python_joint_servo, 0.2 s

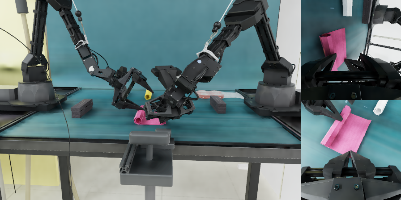R joints 41 40 -2 -47 74 127, -177 -44 15, 65 32 -69, 44 -90 1, 0. L joints -19 16 45 -31 -36 -74, -93 15 62, 1 -87 -49, 0 -49 87, 66. Camera -936 -62 265, 97 7 -23, 7 -100 0
right.servo_j([0.712, 0.702, -0.037, -0.821, 1.288, 2.225])
right.gripper.move(0.000)
left.servo_j([-0.328, 0.283, 0.786, -0.534, -0.629, -1.286])
left.gripper.move(0.066)

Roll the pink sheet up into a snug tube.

right.servo_j([0.704, 0.714, -0.036, -0.806, 1.278, 2.228])
left.servo_j([-0.308, 0.304, 0.713, -0.576, -0.520, -1.215])
left.gripper.move(0.068)
